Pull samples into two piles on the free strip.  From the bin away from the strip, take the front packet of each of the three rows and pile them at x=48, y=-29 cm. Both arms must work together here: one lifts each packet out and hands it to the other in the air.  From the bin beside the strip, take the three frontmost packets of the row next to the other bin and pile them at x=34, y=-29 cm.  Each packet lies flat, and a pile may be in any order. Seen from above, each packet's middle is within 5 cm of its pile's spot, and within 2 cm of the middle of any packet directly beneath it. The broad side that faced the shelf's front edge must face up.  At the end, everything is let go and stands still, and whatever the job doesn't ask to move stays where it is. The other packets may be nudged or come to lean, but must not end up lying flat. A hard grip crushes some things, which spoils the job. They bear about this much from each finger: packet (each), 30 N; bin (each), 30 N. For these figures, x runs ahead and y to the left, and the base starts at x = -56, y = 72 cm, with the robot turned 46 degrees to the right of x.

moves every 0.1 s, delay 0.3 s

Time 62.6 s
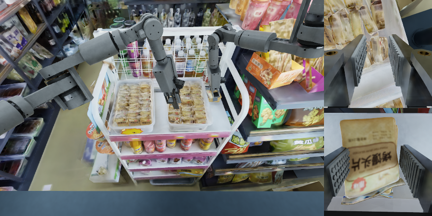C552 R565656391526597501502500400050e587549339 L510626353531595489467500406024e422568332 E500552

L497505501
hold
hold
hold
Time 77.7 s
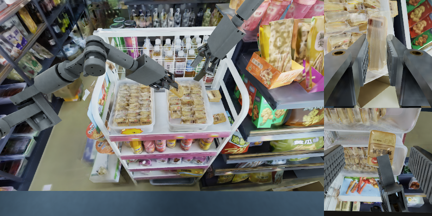C552 R523595366454589500502501400067e625525331 L506610364565570529575435489017e391589326 E500552

R495508499
R498504499
hold
hold
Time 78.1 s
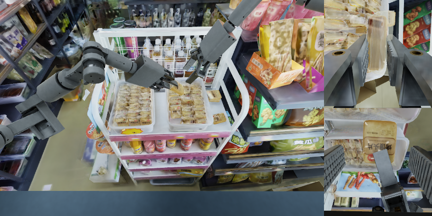C552 R517599366450587499503500400067e623528333 L506609364565568533571430502017e393594323 E500552

hold
R497505501
R493511502
R488519502
R485524501
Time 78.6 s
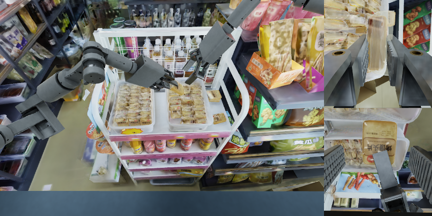C552 R517599365450587499503500400067e622529333 L506609364565568533571430502017e393594323 E500552

R486523499
R488519499
R492513499
R496508499
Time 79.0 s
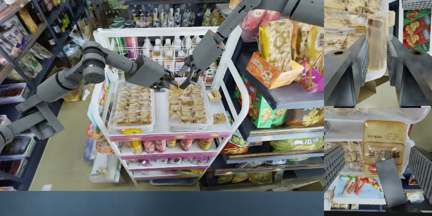C552 R511608367450587499503501400067e618534335 L506609364565568533571430502017e393594323 E500552

R498504500500500500481
R499501500500500500481
R500500500500500500487
hold
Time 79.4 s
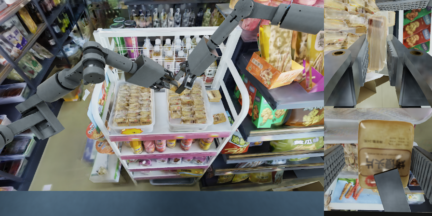C552 R509613367450587499503500400065e615537336 L506609364565568533571430502017e393594323 E500552

hold
hold
hold
hold
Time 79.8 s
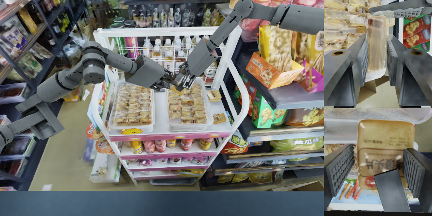C552 R508613367450587499503500400050e615537336 L506609364565568533571430502017e393594323 E500552

hold
hold
L500499500500500500509
L500499500500500500509
L500500500500500500507
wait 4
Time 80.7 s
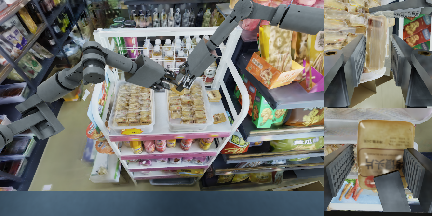C552 R508613367450587499503500400050e615537336 L506609364565568533571430502024e393594323 E500552

R502501500 L498498499
R503503500 L496496498
R515508499500500496500 L490489495
R526513498501500492500 L484484492
R540516496501500485500 L486486493502506502500
R552517494501500478500 L489490495505511504500
R556515494501500475500 L496498501507517506500
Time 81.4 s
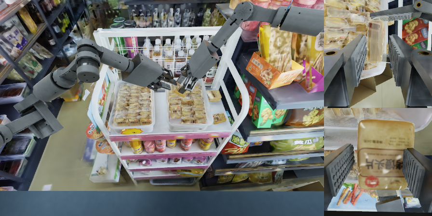C552 R511616366452588498503500400050e616537336 L504606362566568533571430502024e392593323 E500552

R558515493501500474500 L503507504509522509500
R558515493501500473500 L505511506510523509500
R558514492501500473500 L506512506510524509500e507484510
R549520495501499477500 L506512507510524509500e512483510
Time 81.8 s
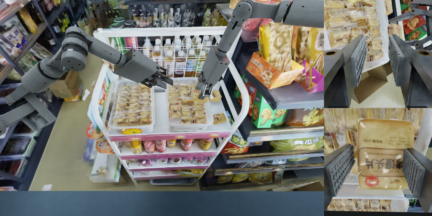C552 R537625363487599499502500400050e613530336 L500603360567570524574436480024e387587327 E500552

R542526498501499481500 L507511506509524509500
R526536501500500489500 L507512505509524510500
R512545503500500495500 L508512506510524509500
R505545501 L508511506510524509500
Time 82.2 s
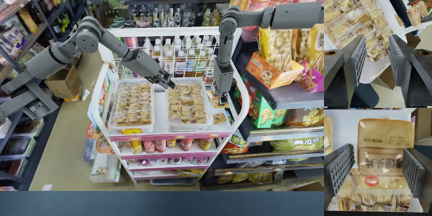C552 R560632361525597501502500400050e605528338 L503608362564576511567452443024e390579332 E500552

R501543499 L507511505510525509500
R501532499 L508511506510525509500
R500522498 L508512506510524510500
R500514498 L508511505510524509500
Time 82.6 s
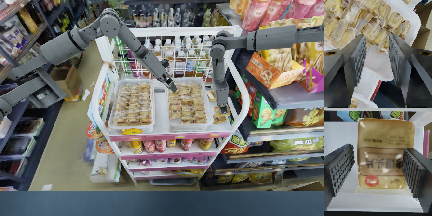C552 R566650362532595502502501400050e600538339 L506614365554584500544472415024e399570336 E500552

R500507499 L508511504510524509500
R500503500 L507514504508521508500
L506516504507519507500
L504520502505512505500
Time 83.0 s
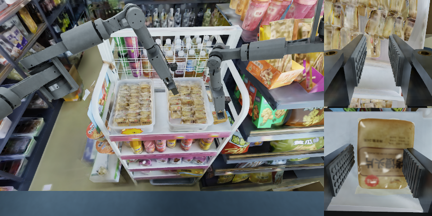C552 R566659362532595501502501400050e598544339 L509620367541591496510491401024e413562337 E500552

L503523500502505503500
L500519500
L500514499
L500508500
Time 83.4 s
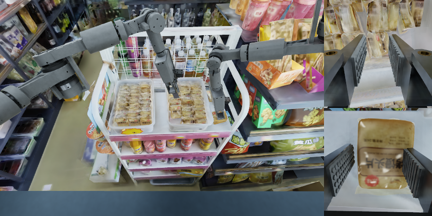C552 R566659362532595501502501400050e598545339 L511627368532595496487500401024e423560334 E500552

L500504500
Re503504499 L500502500
Re504504499 Le497497502
Le497496502
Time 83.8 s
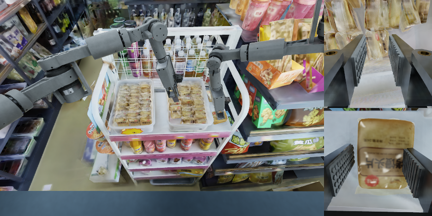C552 R566659362532595501502501400050e598545339 L511633368531595496486500401024e424562333 E500552

hold
hold
hold
hold
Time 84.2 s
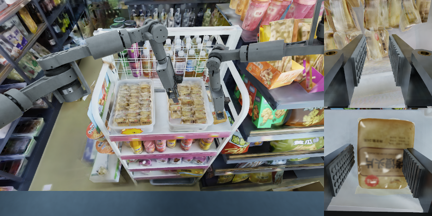C552 R566660362532595501502501400050e598546339 L511634368531595495486500401024e424562333 E500552

hold
hold
R500499500500500500519 L500506500
R500499500500500500519 L501512500
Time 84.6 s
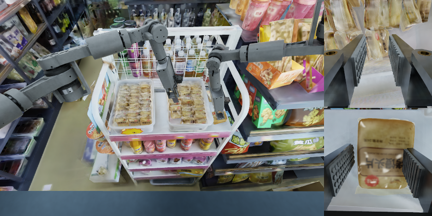C552 R566660362532595501502501400050e598546339 L511634368531595496486500401024e424562333 E500552

R500499500500500500514 L502518500500499500500
R500498500 L503523499
R500487500 L501521499
R500477500 L500517499500499500500
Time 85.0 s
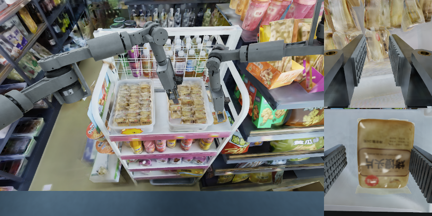C552 R566660362532595501502501400065e598546339 L511635368531595496486500401024e424563333 E500552

R500458501 L499515499
R500442501 L499514499e499501500
R500449503 L500513496e498500501
R500461502 L498513495
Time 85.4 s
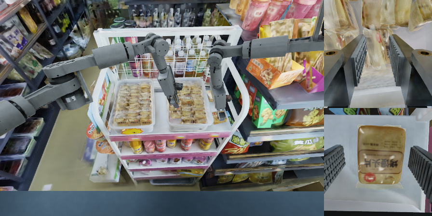C552 R566655361533595501503500400067e599543339 L512644368531595497488501401024e426567331 E500552

R500480501 L498509495
R499495501 L499507495
L500503496500500500490
L499501497500500500490
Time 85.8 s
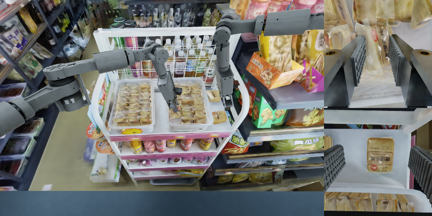C552 R566634361532595501502500400067e603530338 L512650367531595497488500401024e425569331 E500552

L499500499500500500493
Le499495502
Le500495502
hold
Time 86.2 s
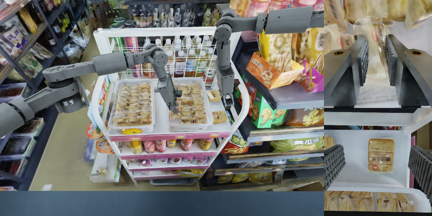C552 R566633361532595501502500400067e603529338 L512652365531595497488500401017e424570331 E500552

hold
hold
hold
R499496501500500502500 L500494500
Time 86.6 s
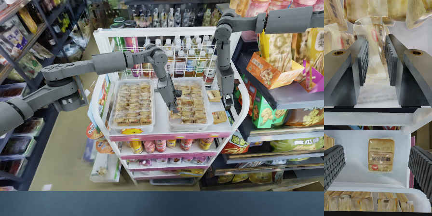C552 R566633361532595501502500400067e603529338 L512652366531595497488501401017e423569331 E500552

R497492501500500503500 L500489500
R495485501500500505500 L500473501
R492479501499500508500 L501459501
R491475502500500509500 L501453502499496498500
R491475502500500509500 L500452501498493497500
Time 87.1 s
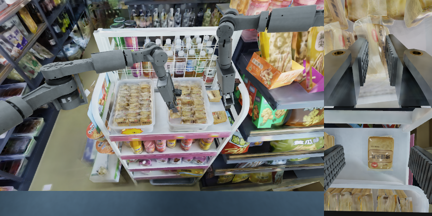C552 R565631361529596501502500400067e605528337 L511649365530595497488500401017e422567332 E500552

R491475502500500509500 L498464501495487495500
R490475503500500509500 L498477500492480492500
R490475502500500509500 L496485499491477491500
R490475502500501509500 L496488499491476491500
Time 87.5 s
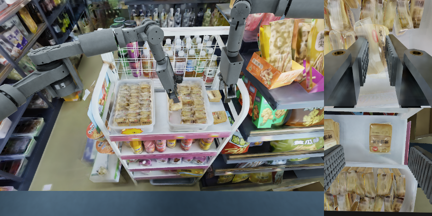C552 R561622361518598500503499400067e612523335 L511632365533594496494498400017e419559336 E500552

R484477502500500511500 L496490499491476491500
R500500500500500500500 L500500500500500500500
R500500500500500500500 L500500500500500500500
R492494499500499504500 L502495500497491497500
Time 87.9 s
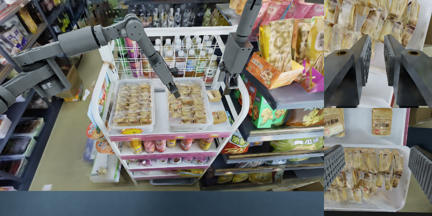C552 R555610362501600500503500400067e619519333 L510623365547588498532481407014e407561338 E500552

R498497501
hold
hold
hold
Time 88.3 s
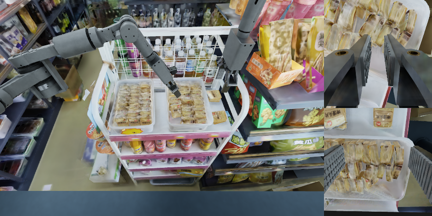C552 R554608363498600500503500400067e620518332 L511622364549587499536479409014e404563338 E500552

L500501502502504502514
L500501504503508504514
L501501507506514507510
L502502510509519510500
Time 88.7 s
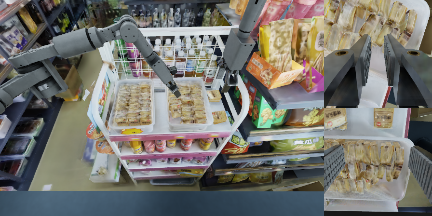C552 R554608363498600500503500400067e620518332 L511622365549587499535480408016e405562338 E500552

L503506510509518510500
L503509509508517509500
L502515505504511505500
L502520502502504502500
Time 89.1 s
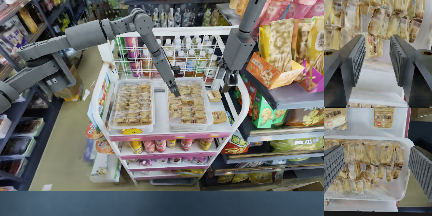C552 R554608363498600500503500400067e620518332 L511623368538592499514493401027e414557338 E500552

L500518501
L499515500
L500509499
L500504499
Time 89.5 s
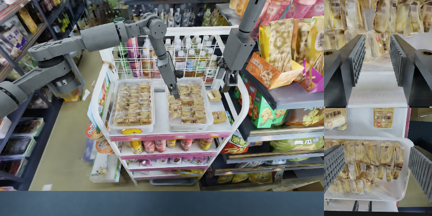C552 R554608363498600500503500400067e620518332 L511630370531595500500500400027e422556335 E500552

hold
hold
hold
hold
